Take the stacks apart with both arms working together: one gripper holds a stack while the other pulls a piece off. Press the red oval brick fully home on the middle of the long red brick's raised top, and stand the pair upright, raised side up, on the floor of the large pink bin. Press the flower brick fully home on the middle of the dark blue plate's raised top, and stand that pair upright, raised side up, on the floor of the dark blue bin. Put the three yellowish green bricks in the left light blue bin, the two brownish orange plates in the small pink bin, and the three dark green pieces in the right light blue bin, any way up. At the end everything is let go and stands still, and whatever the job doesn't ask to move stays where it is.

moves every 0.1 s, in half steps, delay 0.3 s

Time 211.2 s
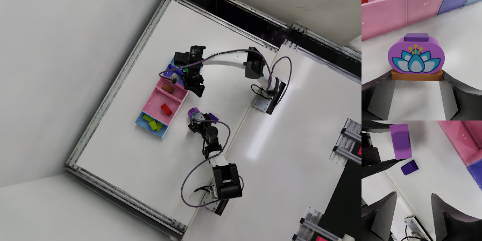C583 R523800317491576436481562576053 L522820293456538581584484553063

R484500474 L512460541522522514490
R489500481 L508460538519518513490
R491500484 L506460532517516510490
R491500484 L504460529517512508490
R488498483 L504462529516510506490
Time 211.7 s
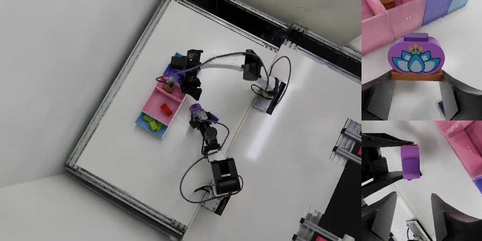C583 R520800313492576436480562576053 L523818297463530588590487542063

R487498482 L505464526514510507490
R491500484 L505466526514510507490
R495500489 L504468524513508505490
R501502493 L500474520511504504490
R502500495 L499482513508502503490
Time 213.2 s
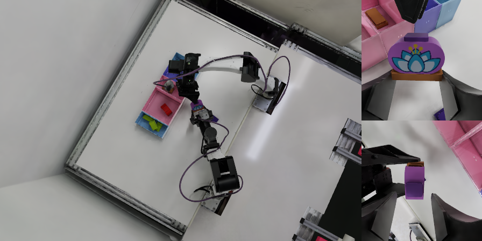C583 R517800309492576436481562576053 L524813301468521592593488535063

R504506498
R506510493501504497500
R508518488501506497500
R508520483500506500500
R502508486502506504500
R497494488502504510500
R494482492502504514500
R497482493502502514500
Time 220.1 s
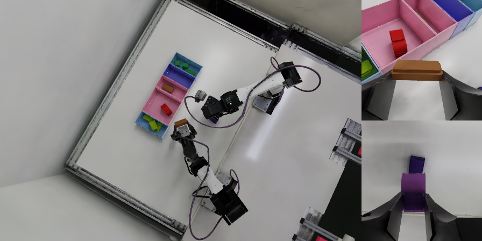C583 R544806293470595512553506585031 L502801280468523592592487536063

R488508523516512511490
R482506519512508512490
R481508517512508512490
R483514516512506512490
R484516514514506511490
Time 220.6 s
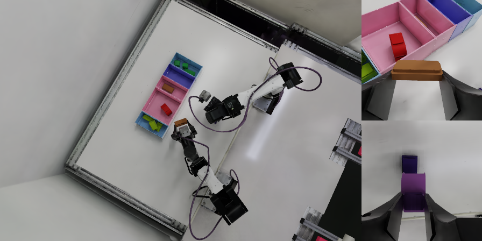C583 R547809294471594518559502581031 L502800281468521592593488535063

R482512514514506511490
R479506518514506511490
R480504520513506510490
R481502522513506510490
R482502523513506510490
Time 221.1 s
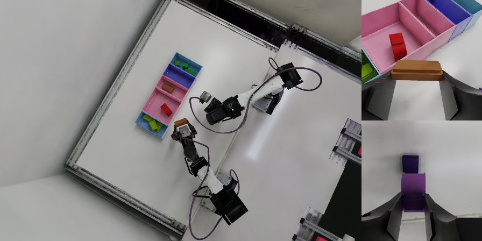C583 R547812293470594518559503581031 L502799281468521592593488535063

R482502523513504510490
R483502521512504508490
R488502518511504506490
R490500513508502503490
R495498509
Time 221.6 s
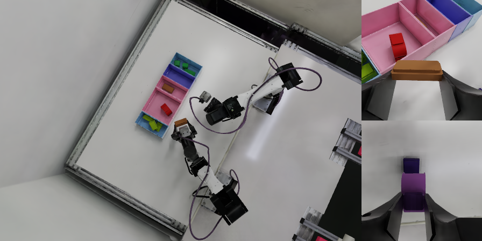C583 R546812294469593520560503580031 L502799281468521592593488535063

R497496503
hold
hold
hold
hold
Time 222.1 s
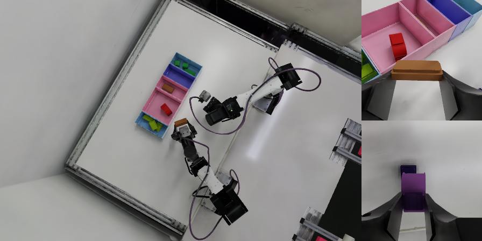C583 R545812296467591525561500579031 L502799281468521592593488535063

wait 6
L496504519492504501490
L492506536485510505490
L485506566474520511490
L479504590468526516490
L480512598462532519490
L486524596458536519490
L490534590455538518490
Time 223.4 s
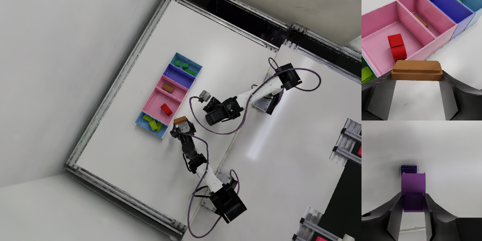C583 R545812296467591525561501579031 L499799287471527592594493532063

L491536587453538517490
R495506494496504502490 L494534586453538517490
R491510489496506502490 L496534585453540517490
R492518486496506502490 L496536580453540517490
R494522485497506503490 L496538574452538515490
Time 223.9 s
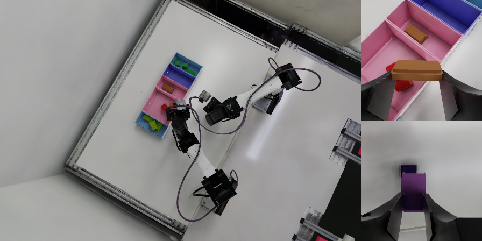C583 R545812296467591524561500580031 L494800307483545588598509515063

R494518487497504503490 L501538548460530509490
R497518488497504503490 L505536537464528507490
R500520489 L505536526468524506490
R501524493 L500526535471522509490
R503526492 L501524532475520507490
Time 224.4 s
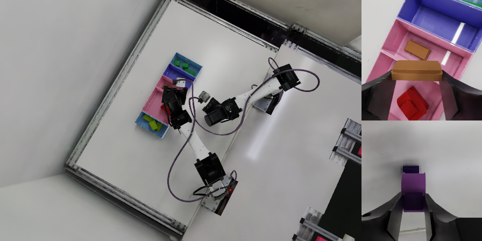C583 R544813294467591524562501579031 L491803322493562578598519494063

R504522494 L505524517478516505490
R505524496 L506524513482514504490
R508524499 L504522509484512503490
R508526499 L501518517486512504490
R509526500 L502516519486512504490
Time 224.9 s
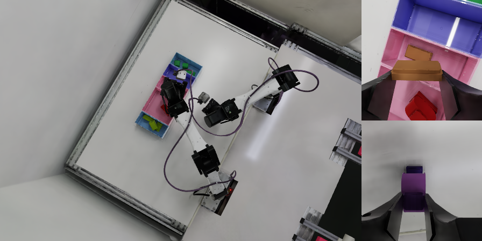C583 R543814293467591524562502578031 L490804328497570572596521484063

R508526499 L504516520486512504490
R508526499 L504516520486510504490
R508524499 L506518513488510503490
R509524500 L506518504491508500490
R509522500 L508518499493506499490
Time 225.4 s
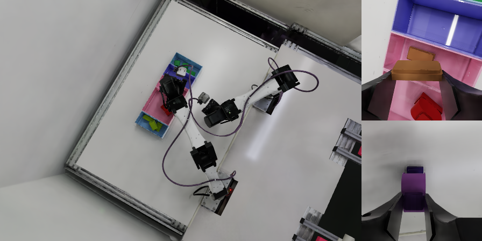C583 R543815293467591524562503578031 L489804331498574568595523479063

R509522500 L504514500496504500490
R509520500 L504512505
R509518500 L504510505
R504510500 L504510505
L504508505
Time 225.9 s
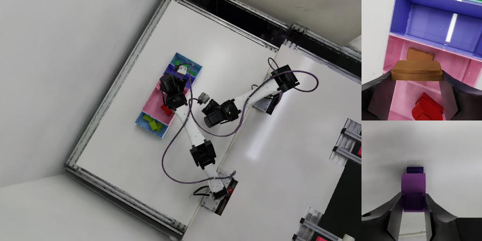C583 R544816293467591524562502578031 L490805331498576565594522476063

L503504503
L502498504
L501494502
L499494503
hold
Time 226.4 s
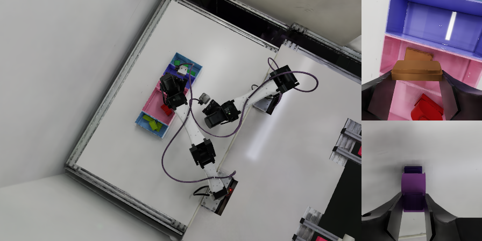C583 R544818293467591524563502578031 L490807332499577564594522474063

hold
hold
hold
hold
L501510502
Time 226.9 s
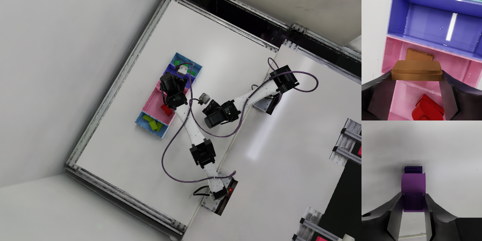C583 R544818293467591524563502578031 L490807332499576565594523474063

L502518504
L502538505
L502556505
L503576503
L504588500
L503578501
L500562504
L500538504
L500522504
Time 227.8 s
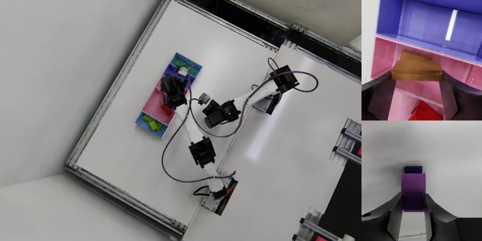C583 R544818293467591524563502578031 L490817332500577564594522474063

L501516502502500499514
L504518498499500498508
L503518497499500498506
L505518496
L505518496
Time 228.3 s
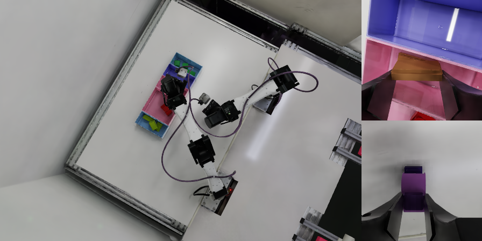C583 R544818293467591524563502578031 L490819333499576565594523474068

L505516496
L502506499
hold
hold
L502472499
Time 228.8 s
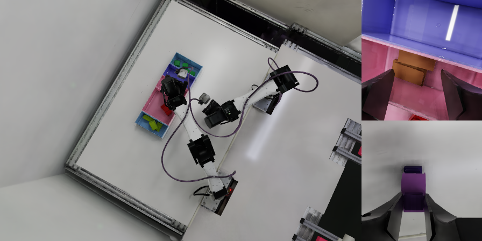C583 R545818293468591524563502578031 L490821332499577564594523474071

L504444498
L501416488499496498500
L500388485502494499500
L500388480502492499500
L497390453504482498500
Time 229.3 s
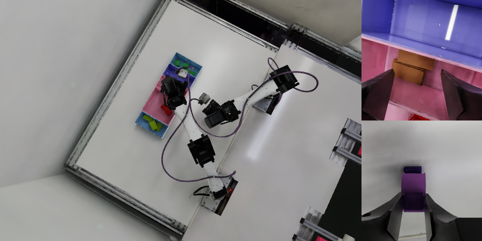C583 R545818293468591524563502578031 L490819332500577564594522474071

L492386433508472499500
L489392422511466500500
L481402417513460501500
L471416421513456501500
L467436421511456500500
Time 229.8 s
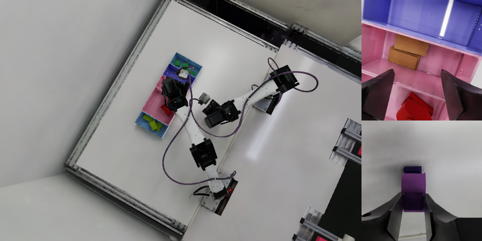C583 R545818293468591524563502578031 L494812323500580560596516479071

L465440417511454500519
L469440415513452501519
L471440421512456501514
L471440419514454502500
L469442420514454502500
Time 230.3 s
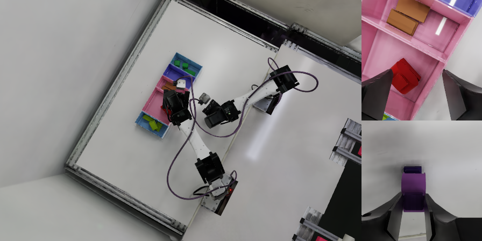C583 R545818293468591524563502578031 L493807309491579560599513498081

L472452416512456501500
L473454414510454502500
L473454414510452502500
L476460417510456502500
R500502496 L474464411509454500500
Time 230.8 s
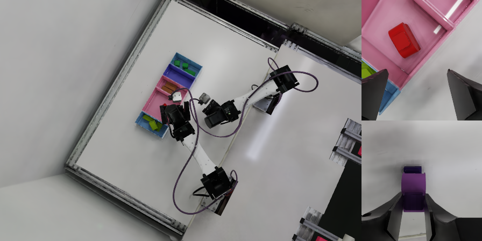C583 R545818293468591524563502578031 L492804291479578559597509523089

R501504493 L473466409509454500500
R501506493 L476470412507456501500
R503508492 L479474413507456501500
R501510493 L481478419507460501500
R501512493 L481482423504462500500
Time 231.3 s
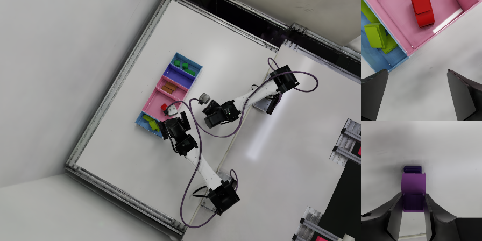C583 R545818293467591524563502578031 L491802276470578554590505543089

R499510492 L480482435504466500500
R497510493 L482482455503474503500
R497510493 L488486457501478502500
R495510494 L490488458501480502500
R495510494 L488486459502480504500
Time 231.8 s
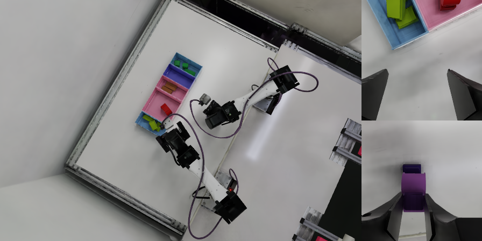C583 R546819293468592524562501578031 L490802264462578550581502559089

R494510492 L488484459502480504500
R495510494 L488484464500482504500
R498510495 L488484464500484504500
R499510498 L488488464499484503500
R502508499 L491488465499484503500
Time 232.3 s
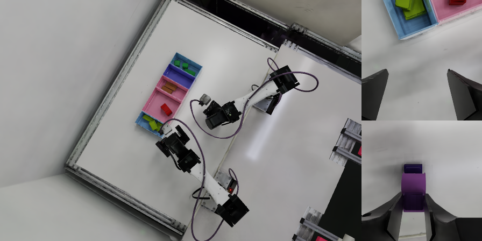C583 R545819292467591524563502578031 L489802259460578548576500565089

R502504499 L491488471499486503500
L494488476499488503500
L493486479499490503500
L493486479497490503500
L493486479497490503500
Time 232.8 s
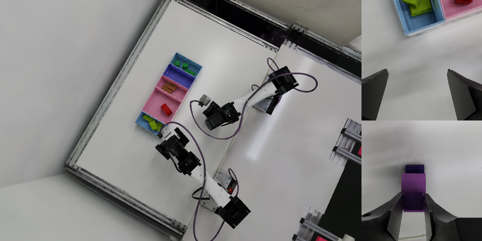C583 R545820291467591524563502578031 L489802257458578547574499568089

L495488483497492503500
L495492489
L496496495
hold
hold
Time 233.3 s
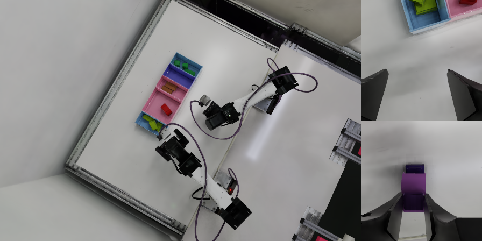C583 R545820291467591524563502578031 L488801254455578545571501570089

L497498503
L498496505
L497498503
L498496505
L497496503
L497496503
L497496503
R501502502 L497496503
R501504502 L497496503
R501508502 L497496503
R501510502 L497498503
R500512500
R498510501
R497510499
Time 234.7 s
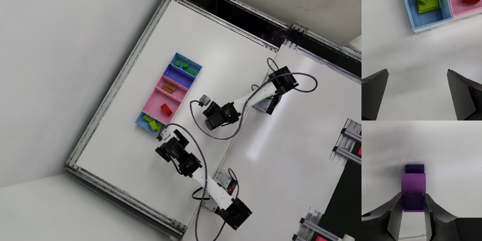C583 R545821292468591524563502578031 L488800254455578544571501571089

R497510499
R497510499
R495510498
R495514498
R496518500
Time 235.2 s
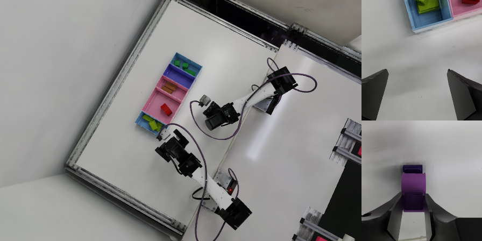C583 R546822292468592525563501578031 L488801254455578544571501571089

R497522499
R500524500
R500520500
R500520500
R500520500
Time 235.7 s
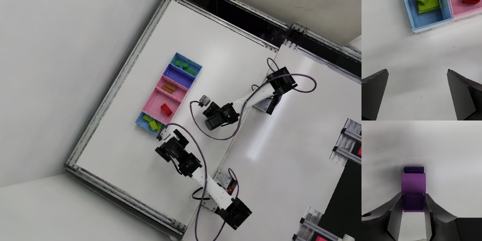C583 R545823292467591524563502578031 L488801254455578544571501571089

R500520500
R500520500
R500520500
R500520500
R500520500
R500520500
R500518500
R500520500
R500518500
R500520500
R500510500
R500500500
R496472506
R491446510498498501490
R473412532498494501490
R452380550498490501490
R433364571497488503490
R432364583496484502490
R447392578497480497490
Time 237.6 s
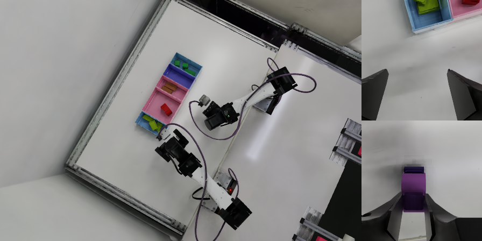C583 R544820293469591526563499578031 L488801254455578544571501571089

R457416570496478495490
R460436562498476495490
R473460538497478493490
R467472539497480493490
R462476543495480494490
